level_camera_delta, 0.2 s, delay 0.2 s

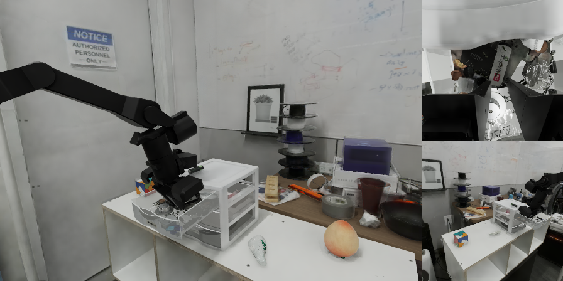R -93 265 532, 21 96 19, 68 0 -73, 23. Camera 390, -1 19 98, 100 4 0

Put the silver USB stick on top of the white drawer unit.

R504500495500499500501
